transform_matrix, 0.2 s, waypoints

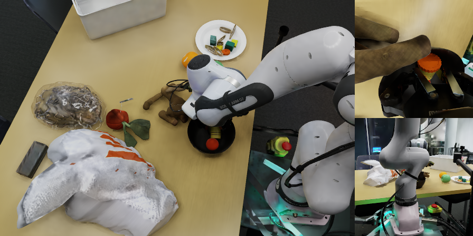R 295 -138 33, -27 13 -95, -96 -14 25, 41. Camera 297 360 1074, 13 -44 -89, -96 -26 -1
matrix: 0.101 -0.957 -0.272 0.295 -0.981 -0.142 0.134 -0.138 -0.167 0.253 -0.953 0.033; gripper: 0.041

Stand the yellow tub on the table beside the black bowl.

matrix: 0.101 -0.958 -0.268 0.295 -0.980 -0.142 0.137 -0.138 -0.169 0.249 -0.954 0.035; gripper: 0.001
